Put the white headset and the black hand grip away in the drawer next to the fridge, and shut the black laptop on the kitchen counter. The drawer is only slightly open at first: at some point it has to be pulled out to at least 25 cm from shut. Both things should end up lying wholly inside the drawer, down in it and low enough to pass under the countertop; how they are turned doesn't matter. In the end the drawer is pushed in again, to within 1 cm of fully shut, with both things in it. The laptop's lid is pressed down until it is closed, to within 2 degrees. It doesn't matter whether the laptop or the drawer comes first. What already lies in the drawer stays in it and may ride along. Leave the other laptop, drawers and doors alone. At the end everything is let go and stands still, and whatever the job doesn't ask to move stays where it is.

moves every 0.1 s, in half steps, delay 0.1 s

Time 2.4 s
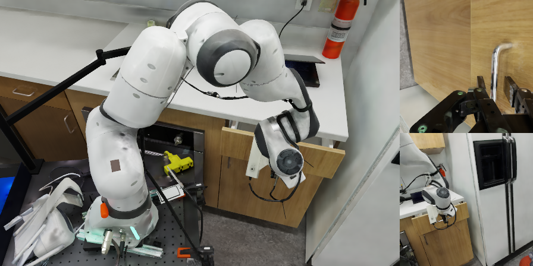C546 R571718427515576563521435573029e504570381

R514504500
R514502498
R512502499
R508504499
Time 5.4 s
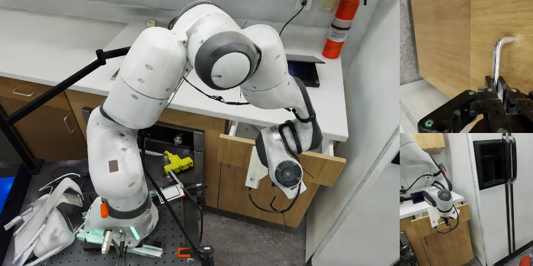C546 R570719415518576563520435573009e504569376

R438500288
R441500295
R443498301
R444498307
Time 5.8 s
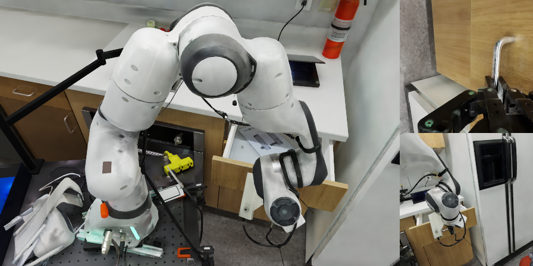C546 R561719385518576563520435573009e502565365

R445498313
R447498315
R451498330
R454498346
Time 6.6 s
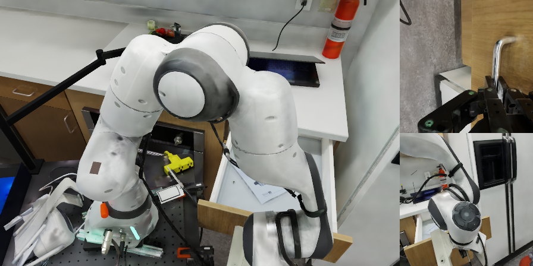C546 R551719346519577561521437575009e501565350

R495498489
R495498493
R495498493
R495498493
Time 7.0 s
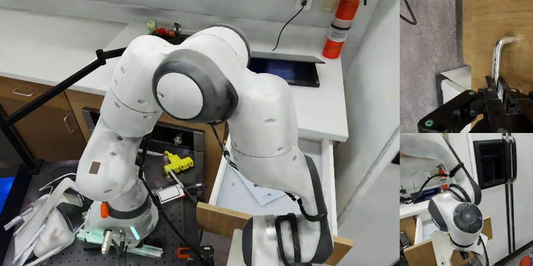C546 R550719345519577561520437575009e501565349

R495498493
R495498493
R495498493
R495498494
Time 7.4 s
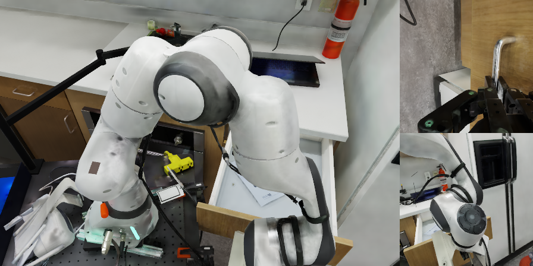C546 R550719344517576562519435574009e502566349

R498498496
hold
hold
hold
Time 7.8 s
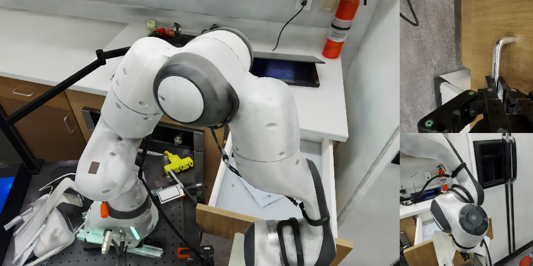C546 R550719343517576562520435574009e502566348

hold
hold
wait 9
R495486493500500500540
R494474483500500500540
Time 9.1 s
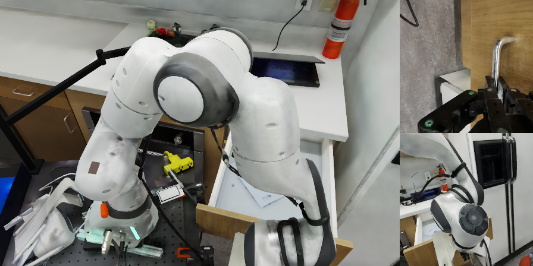C546 R550719343517576562521435573011e501565348

R488448463498500498540
R487422453500498496540
R484398464493492495540
R484384480489486495540
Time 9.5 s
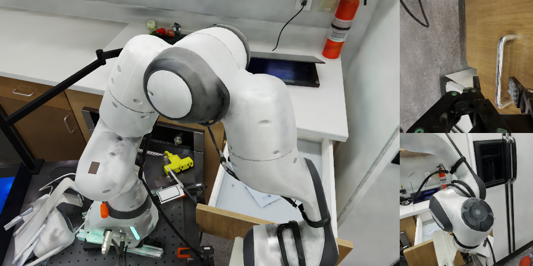C546 R548715336516578560522438575045e498563348

R486380516479476494538
R489384546471470493529
R491380578457460493519
R489376596449452492510
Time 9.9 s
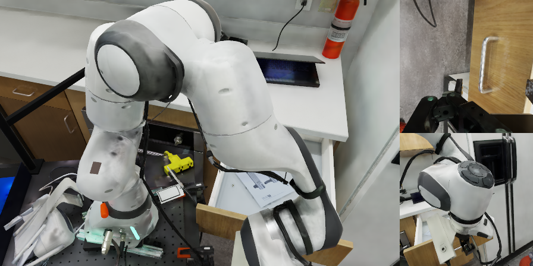C546 R546699334509584553514446583083e482553350

R486366610444444488500
R483360617444440484500
R468366622450436482500
R454378626454430481500
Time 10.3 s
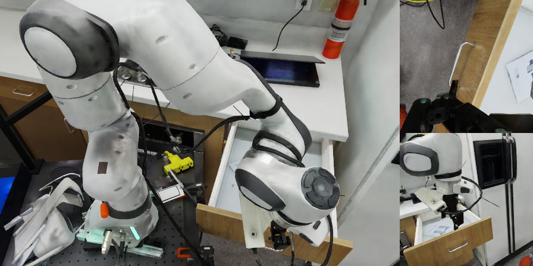C546 R545679350497597525484475595088e454546354

R434398632464424484500
R417412636471420491500
R405430638479416494500
R397442639486412498500
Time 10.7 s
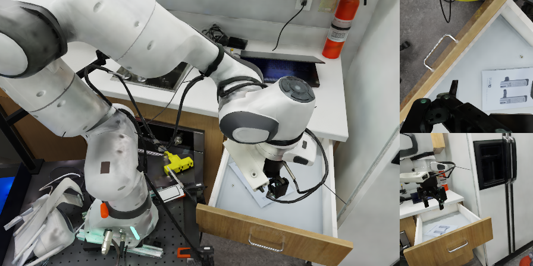C546 R538667368497600508453492588088e434546355

R389456639492408499500
R383466638498404502500
R379474639500404504500
R377476643505402506500
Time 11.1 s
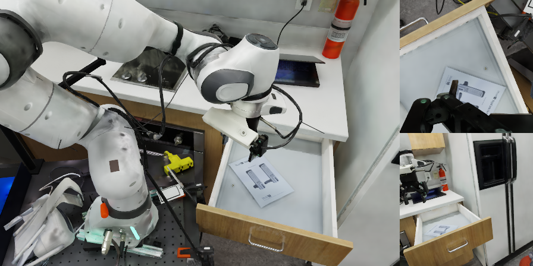C546 R523660388495600500421496562088e422550350

R376478645507402507500
R373480643509402511500
R370482632510404513500
R367484620508404517500
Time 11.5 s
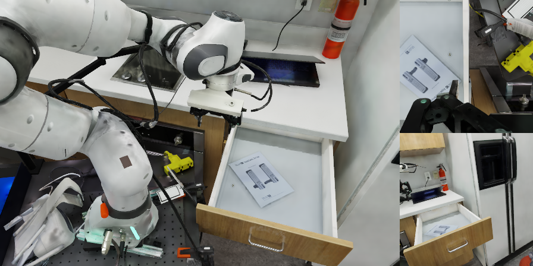C546 R504658411494600497402494516088e420552342

R365484604508404519500
R362482594506404521500
R358484579505404524500
R354486565503404526500
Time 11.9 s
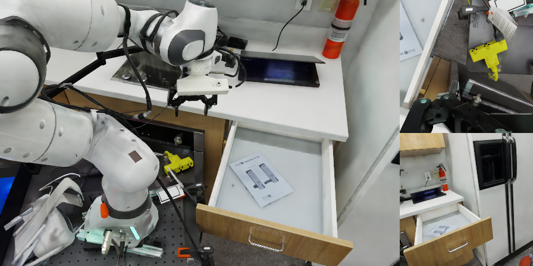C546 R488657422490599495403489479088e424552337

R351492549501404528500
R347494535501404530500
R343498518500404532500
R340500506498404534500
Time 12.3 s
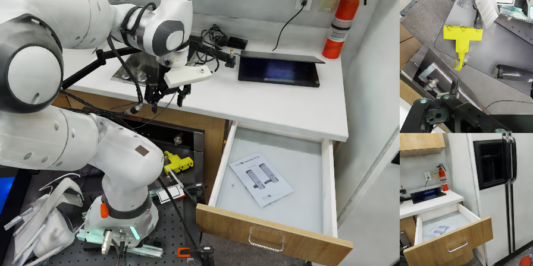C546 R468657427484598488422480440088e429552333

R337500496498406534500
R336502490496406537500
R333502487496406537500
R333502485496406537500
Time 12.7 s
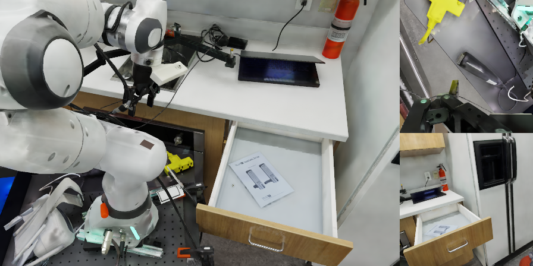C546 R447658425479595478457471414088e434552331

R337502484496406535500
R339502482494408535500
R348508471492410533500
R355514462491410531500
